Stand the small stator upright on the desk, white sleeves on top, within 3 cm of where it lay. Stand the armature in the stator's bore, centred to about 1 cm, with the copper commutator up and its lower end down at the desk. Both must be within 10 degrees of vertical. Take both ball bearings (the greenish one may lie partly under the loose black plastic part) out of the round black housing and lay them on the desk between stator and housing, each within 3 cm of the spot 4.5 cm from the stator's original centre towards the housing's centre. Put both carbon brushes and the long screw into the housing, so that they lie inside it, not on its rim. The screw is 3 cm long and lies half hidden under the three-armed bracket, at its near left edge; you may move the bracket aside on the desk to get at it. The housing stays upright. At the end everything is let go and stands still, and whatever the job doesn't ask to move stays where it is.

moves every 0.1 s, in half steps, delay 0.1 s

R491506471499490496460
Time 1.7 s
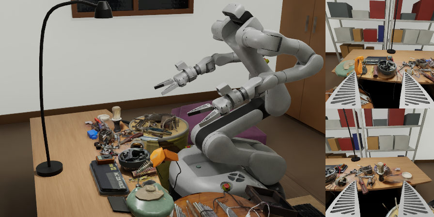C520 R488661763414539468466503594119e645607799 L530659644412537470467498594119e684604695

R485514441500482489460
R480508433500480489460
R478504432499478491460
R476504427497476490460
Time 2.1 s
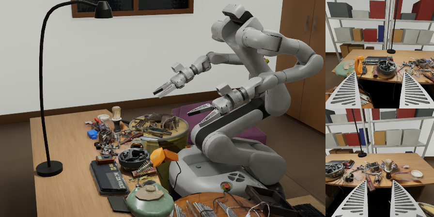C520 R486665753421545458456506590053e636620802 L530659644412537470467498594119e684604695

R476502432499478491480
R475502433499478491495
R475504429499478491500
R475504435499480491500
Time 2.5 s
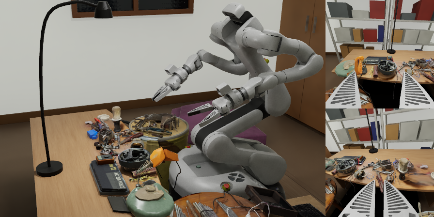C520 R482668739433551446443511581020e616639804 L530659644412537470467498594119e684604695

R476504432499478491500e370562501
R474506431499476491500e364552499
R470508442501480492500
R477506434500480489500
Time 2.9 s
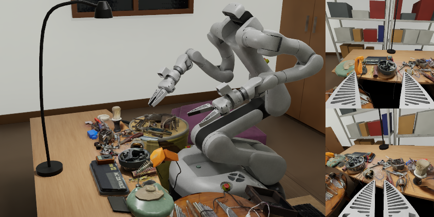C520 R479670726446556437432516572020e592651804 L530659644412537470467498594119e684604695

R476506432500478489500
R471510445503480492500
R467512450503480492500
R473510439502478490500e382482508
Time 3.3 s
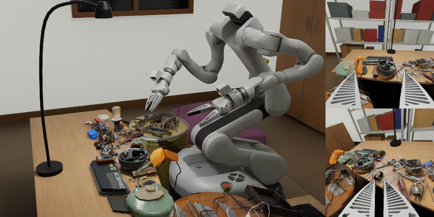C520 R476672713460559430425522562020e570653806 L530659644412537470467498594119e684604695

R469508444501482492500
R467506445501482492500
R477506434500478489500e394466499
R475502440499480491500e401460504
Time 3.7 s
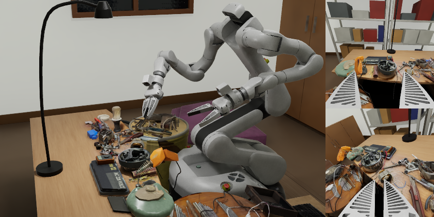C520 R474677698480562424417531547020e548649804 L530659644412537470467498594119e684604695

R465506449510492497500
R478508439517496500500
R493500438513496498500e435474446
R486500444518502502500
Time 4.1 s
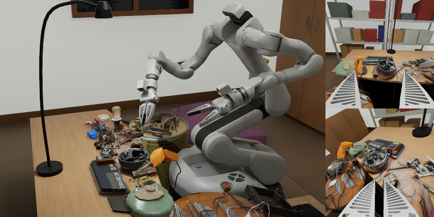C520 R472681686489569428415531543020e532644796 L530659644412537470467498594119e684604695

R483508441526506505500
R487502448521504506500
R486500446521506506500e454464423
R498510435526506503500
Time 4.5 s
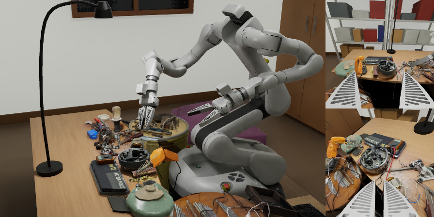C520 R472683677486578439416524549020e522639786 L530659644412537470467498594119e684604695

R491498443520504503500
R501498439518502502500
R505512434525504503500e446422433
R505504440520504503500e439416456
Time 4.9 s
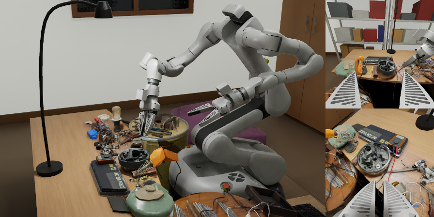C520 R475689664484589456417512555020e516631766 L530659644412537470467498594119e684604695

R464490453516510508500
R476496449515508506500
R499504451514504503500e498440423
R499498461510502502500e497448444
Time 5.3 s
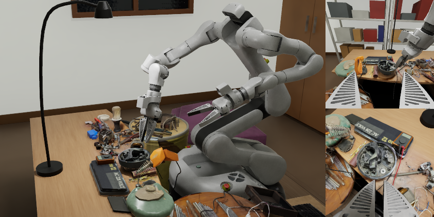C520 R473692655480593470420502559020e511618754 L530659644412537470467498594119e684604695

R490496469
R494504475
R496510482
R497508486e491482497
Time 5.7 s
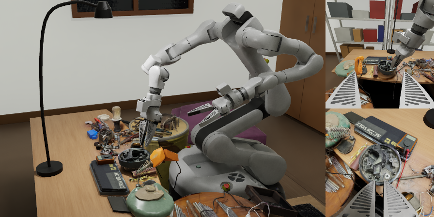C520 R473694650480594473420500560020e511612746 L530659644412537470467498594119e684604695

R496506488e487480500
R486494486
R494500487
R497504490
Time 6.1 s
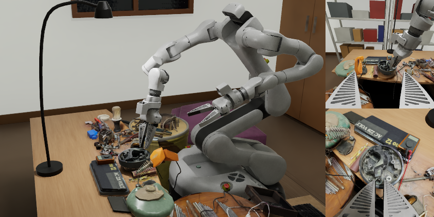C520 R473695648480594473420500560020e511609745 L530659644412537470467498594119e684604695

R496506492
R496504494
R497500497e492492504
R496498499e492492505
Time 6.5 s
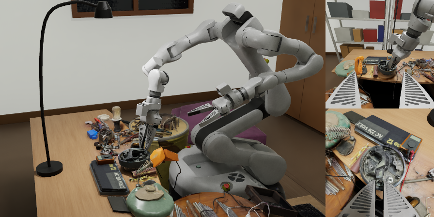C520 R473697647480594473420500560020e511609743 L530659644412537470467498594119e684604695

R493492495
R499496497
hold
hold
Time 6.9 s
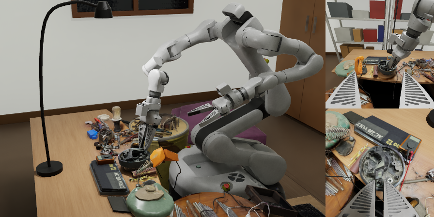C520 R472696646479594473420500560020e511607743 L530659644412537470467498594119e684604695

R499504497
R499508497
R496508501
R494510500
R494512498
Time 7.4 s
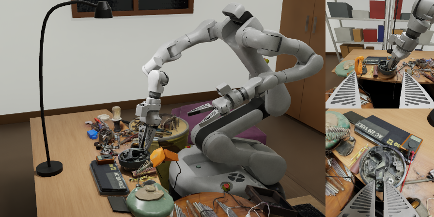C520 R472697646480594472420500560020e511607743 L530659644412537470467498594119e684604695

R496510499
R496510499
R496508499
R496508499
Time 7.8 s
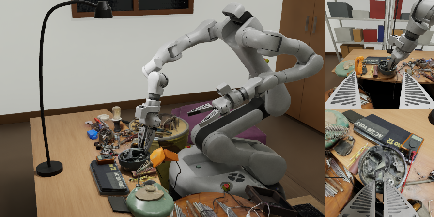C520 R472699646480594472420500560020e512608742 L530659644412537470467498594119e684604695

R496506501
R496506501e494498504
R496506501
R497500497
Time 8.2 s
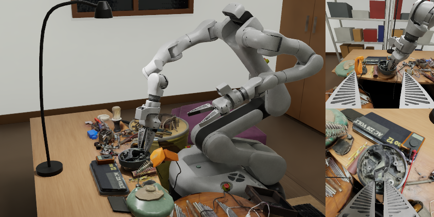C520 R471701646479594473420500560020e512607742 L530659644412537470467498594119e684604695

hold
hold
R500502500
R500504500
hold
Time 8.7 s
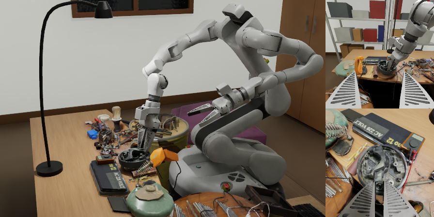C520 R471701645479594473420500560020e512607741 L530659644412537470467498594119e684604695

hold
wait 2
R498500499498500499495
R498500499500500500495
R499502502500500500495
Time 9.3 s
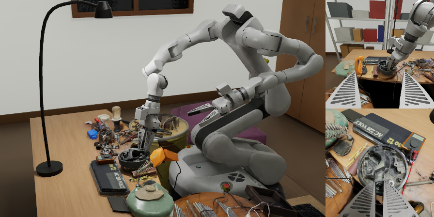C520 R471701645480594472420501560017e512607742 L530659644412537470467498594119e684604695

R499500502500500500495
R499500502500500500495
R500502500500500500509
hold
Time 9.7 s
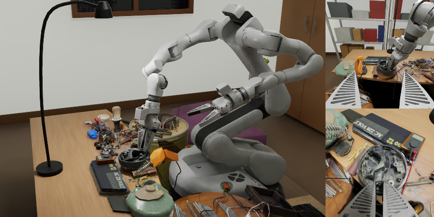C520 R471701645480594472420500560017e512607742 L530659644412537470467498594119e684604695

hold
hold
R502494501
R503486503
R506476507
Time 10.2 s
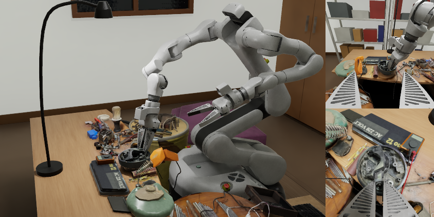C520 R471700645479594472420500560017e511607742 L530659644412537470467498594119e684604695

R510468508
R483474524500490500500
R453484536500482500500
R452490533501488503500
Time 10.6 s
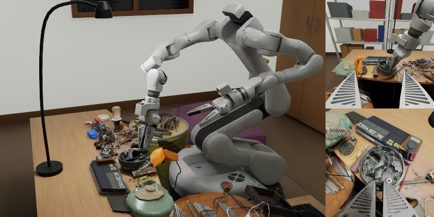C520 R470696648482594471417501556017e508606746 L530659644412537470467498594119e684604695

R451496529500488500500
R445506533500480500500
R435504538501482503500
R455520535499484502500
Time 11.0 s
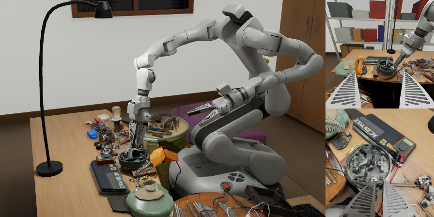C520 R460698655485594469411501545017e504602750 L530659644412537470467498594119e684604695

R472534530500486500500
R486528520500490500500
R500500500500500500500
R500500500500500500500
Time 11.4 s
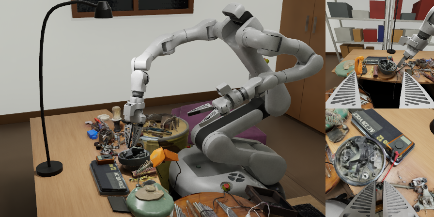C520 R456701659487594468408500538017e502601753 L530659644412537470467498594119e684604695

R503500497
R499494496
R499494496
R498494499
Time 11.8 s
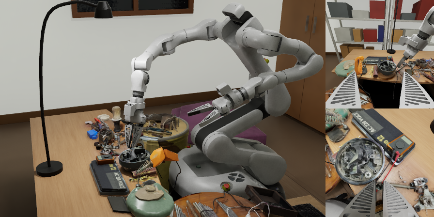C520 R457701659487594468407500538017e502601752 L530659644412537470467498594119e684604695

R498494499
R495508507500498500500
R493522514500494500500
R489530517500494500500
R494528515500496500500
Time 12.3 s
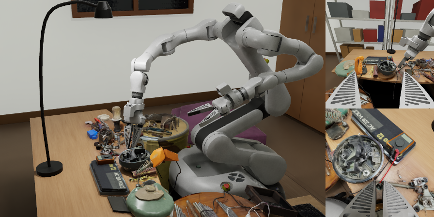C520 R456704660488594468406500535017e502601753 L530659644412537470467498594119e684604695

R497520509
R502518507
R502518507
R502514507
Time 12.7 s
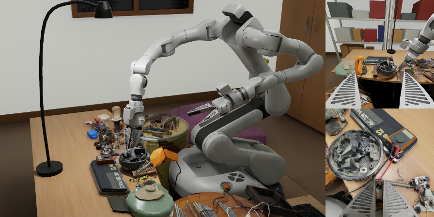C520 R455707662488594468406500534017e502603755 L530659644412537470467498594119e684604695

R502514505
R501514504
R500514506
R502514505
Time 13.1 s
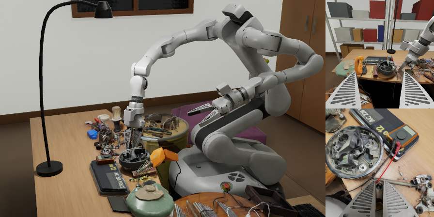C520 R455709663488594468406500534017e502604755 L530659644412537470467498594119e684604695

R502514505
R502514505
R501512504
R501508504
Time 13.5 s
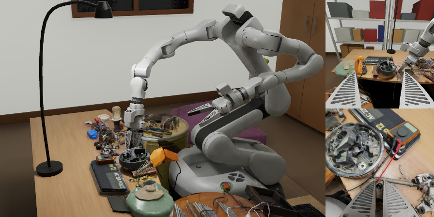C520 R456711663488594468406500534017e502605756 L530659644412537470467498594119e684604695

R499504502
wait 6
R501504503
R501506504
R501506504
R501506504
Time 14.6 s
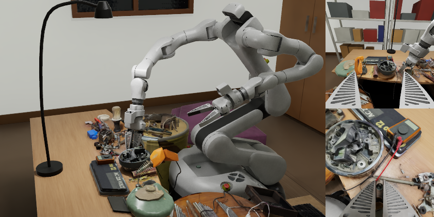C520 R456713664488594468406500534017e502606756 L530659644412537470467498594119e684604695

R501504503
hold
hold
hold
R499500502498498499514
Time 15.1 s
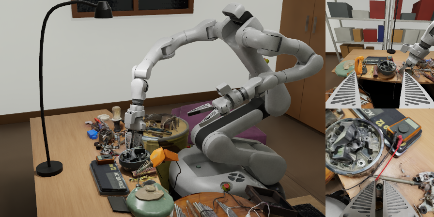C520 R456713664488594468406500534017e502606757 L530659644412537470467498594119e684604695

hold
R500500500500500500496
R501498498500500500495
hold
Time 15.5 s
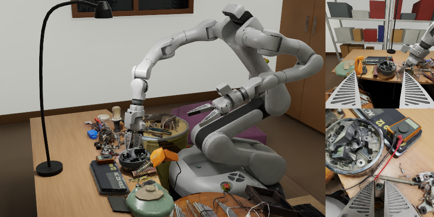C520 R456713664488594467406500533022e502606758 L530659644412537470467498594119e684604695

hold
hold
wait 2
R501488498
R499476496
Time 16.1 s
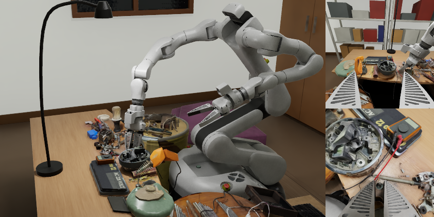C520 R456713665489594467406500534022e502606758 L530659644412537470467498594119e684604695

R494454487497492501500
R492440482496482501500
R489434477495474502500
R488430468494468504500
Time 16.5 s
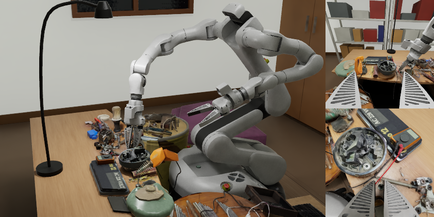C520 R457705662493593465403502525022e500601758 L530659644412537470467498594119e684604695

R495430462492464504500
R496432458492464504500
R498460459494474504500
R502484460495486502500
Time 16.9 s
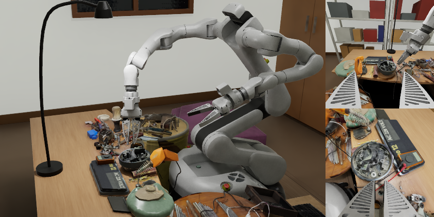C520 R457693656501592460400501501022e498594756 L530659644412537470467498594119e684604695

R507498470497492501500
R504502484
R504508489
R504510489
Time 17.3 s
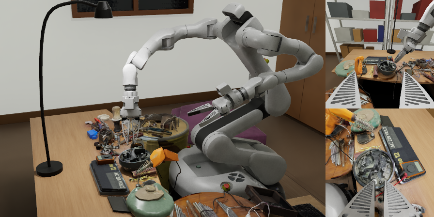C520 R457692651502591459400501496022e500593752 L530659644412537470467498594119e684604695

R504512489
R503510491
R503510491
R503510491
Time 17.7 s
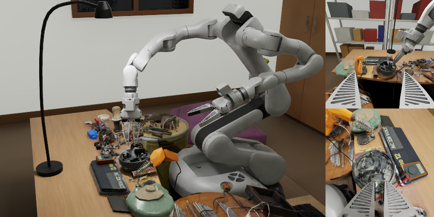C520 R458693649502591459400501496022e502595749 L530659644412537470467498594119e684604695

R505510491
R504508495
R501506498
hold
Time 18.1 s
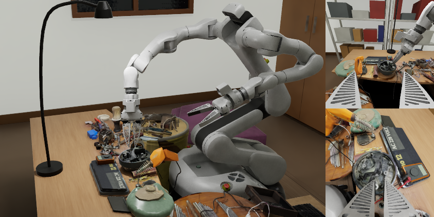C520 R459694648502591459400501496022e503596747 L530659644412537470467498594119e684604695

hold
hold
R500508500499498502496
R502510501
R502510501
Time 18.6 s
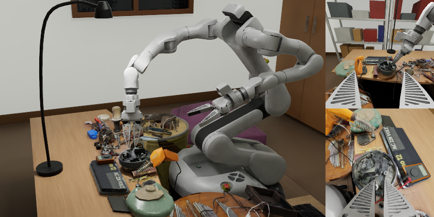C520 R459695647502591458400500496020e503596747 L530659644412537470467498594119e684604695

R500510500
R500512500
R500510500
R503506499
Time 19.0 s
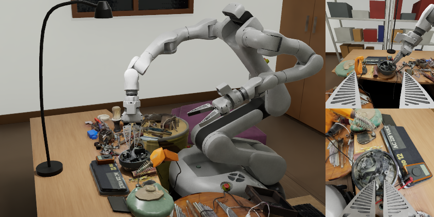C520 R459697647502591458400500496018e504597747 L530659644412537470467498594119e684604695

R505504498
R508504496
R508504496
R508504495
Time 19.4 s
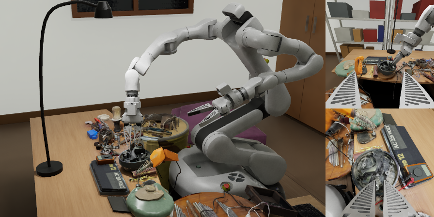C520 R460698647502591459400499495018e504598747 L530659644412537470467498594119e684604695

R511502493
R511502493
R513500494
R511498500
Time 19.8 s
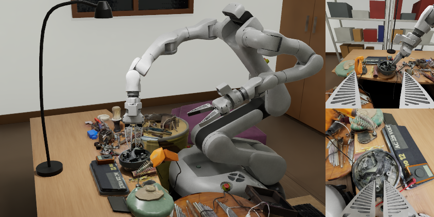C520 R461698646501591459400499495018e504598747 L530659644412537470467498594119e684604695

R506496507
R501492509
R497490508
R499492504
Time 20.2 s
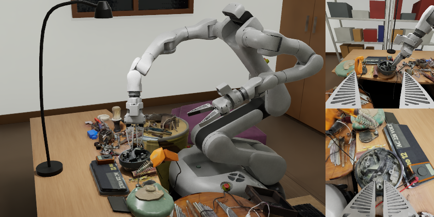C520 R462699648502591459400500495018e502597750 L530659644412537470467498594119e684604695

R498494499
R499494496
R499494496
R501494496
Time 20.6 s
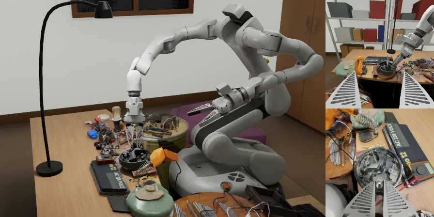C520 R462698649502591459400500495018e502597750 L530659644412537470467498594119e684604695

R501494496
R499496497
hold
hold
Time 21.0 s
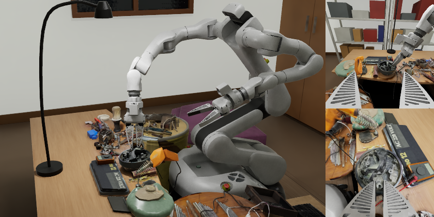C520 R462698648502591459400500495018e502597750 L530659644412537470467498594119e684604695

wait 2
R501504498
R501506498500502500500
R503510499
R504514501
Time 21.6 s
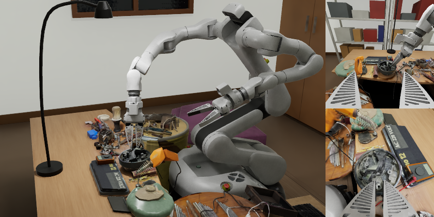C520 R462698648501591458400499496018e502597750 L530659644412537470467498594119e684604695

R504516501
R504516501
R501516503
R499516504
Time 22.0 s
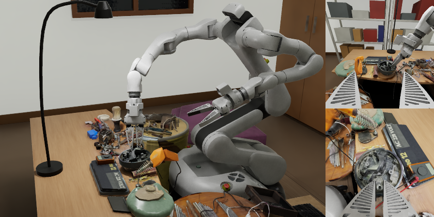C520 R462699647502591458400500497018e503598750 L530659644412537470467498594119e684604695

R501514504
R501514504
R501512504
R501512504
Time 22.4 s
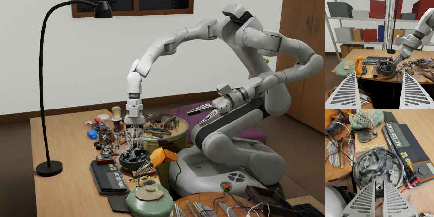C520 R462701647502591458400500497018e503599749 L530659644412537470467498594119e684604695

R499512504
R499512504
R500510506
R500508506
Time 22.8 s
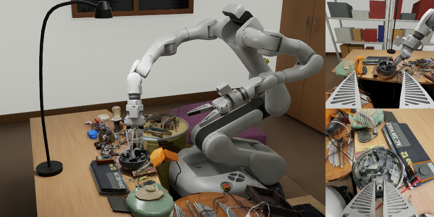C520 R462701647502591458400500497018e503600749 L530659644412537470467498594119e684604695

R498508506
R499508504
R499506502
R501502503
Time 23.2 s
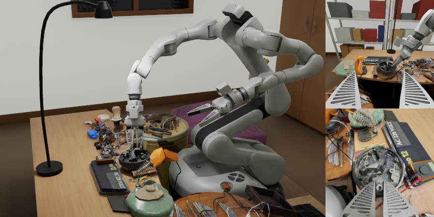C520 R462702648501591458400500497018e504600749 L530659644412537470467498594119e684604695

hold
R500500500
hold
R500498500
